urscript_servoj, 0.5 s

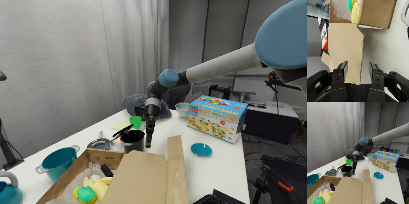R joints -196 -50 70 -69 -53 -65, 642 107 129, -33 73 -59, 39 -47 -80, 40. Camera 394 445 444, 51 -79 -33, -84 -54 -2
servoj([-3.4288, -0.8700, 1.2294, -1.2033, -0.9171, -1.1292])
rq_move(136)

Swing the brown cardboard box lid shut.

servoj([-3.4346, -0.8701, 1.2425, -1.2069, -0.9177, -1.1378])
